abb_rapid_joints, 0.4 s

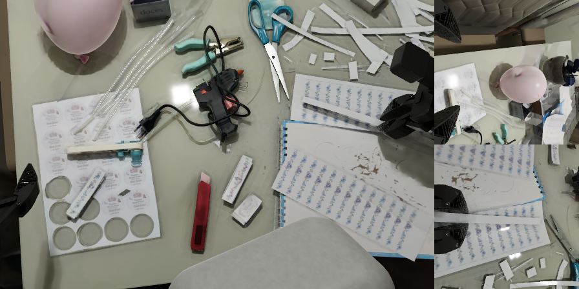R joints -3 -46 9 -113 18 53 81, 370 -317 52, 7 36 -93, 86 -49 -13, 15. L joints 19 11 29 -153 -15 75 -56, 375 343 202, 77 -21 -60, -27 -96 0, 92. Camera 140 35 1111, 22 -3 -98, -16 -99 0
T_ROB_R: MoveAbsJ [-2.8,-46.1,9.3,-112.5,18.2,53.2,81.4], vmax, fine, tool0;
T_ROB_R: g_MoveTo 15.3;
T_ROB_L: MoveAbsJ [19.3,10.9,29.0,-153.3,-14.6,74.6,-56.0], vmax, fine, tool0;
T_ROB_L: g_MoveTo 92.4;

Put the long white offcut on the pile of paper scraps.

T_ROB_R: MoveAbsJ [-7.2,-46.7,11.2,-110.5,18.4,52.7,83.1], vmax, fine, tool0;
T_ROB_R: g_MoveTo 11.5;
